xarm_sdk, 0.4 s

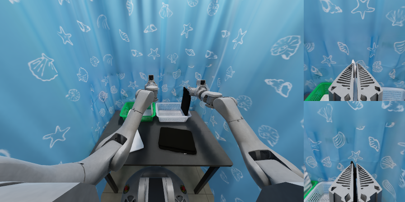R 645 -322 351, 98 1 -19, 1 -100 -1, 9. L 662 35 382, 98 3 -19, 4 -100 1, 9. Base. Camera -117 24 656, 86 0 -50, 0 -100 0
right.set_servo_cartesian([644.5, -322.4, 350.9, -178.2, -79.3, -1.5])
right.set_gripper_position(67)
left.set_servo_cartesian([661.6, 35.0, 381.5, 176.9, -79.2, 5.2])
left.set_gripper_position(62)
base.move(0.0, 0.0, 0.0)

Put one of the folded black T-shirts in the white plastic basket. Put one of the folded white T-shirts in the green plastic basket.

right.set_servo_cartesian([646.3, -318.0, 326.5, -177.2, -78.6, -2.5])
right.set_gripper_position(1)
left.set_servo_cartesian([663.7, 39.2, 361.4, 179.3, -78.7, 3.0])
left.set_gripper_position(0)
base.move(-0.2, 0.1, 0.0)
